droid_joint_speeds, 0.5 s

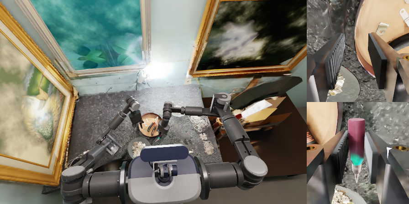R joints -14 90 -3 -78 79 79 125, 378 -37 61, -2 10 -100, -72 -69 -6, 17. L joints -126 -98 135 -83 -36 115 -87, 457 131 63, -19 -12 -97, 50 -87 0, 26. Camera -100 41 1290, 55 -3 -84, -7 -100 -1

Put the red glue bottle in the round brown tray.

[-0.13, 0.03, 0.38, 0.54, -0.17, 0.17, -0.79, 0.81, 0.00, 0.00, 0.00, 0.00, 0.00, 0.00, 0.00, 0.64]
